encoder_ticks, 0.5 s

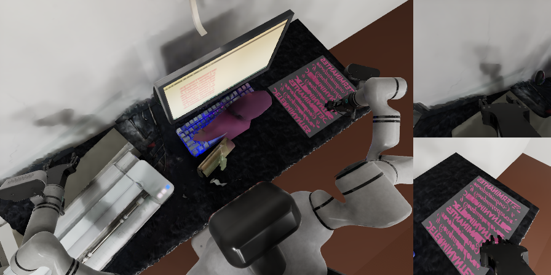R joints -7 89 -53 -87 -141 -95 191, 187 -582 35, 17 -18 -97, -74 -68 -1, 16. L joints -24 -106 53 92 137 77 -151, 512 330 170, 78 -20 -60, -27 -96 -3, 64. Camera 127 49 934, 25 -17 -95, -55 -83 0
1967,3059,1450,1060,439,967,4226,16,1775,842,2652,3100,3607,2929,331,64

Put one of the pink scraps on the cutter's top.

2072,3035,1392,819,504,739,4329,0,1775,842,2652,3100,3607,2929,331,64
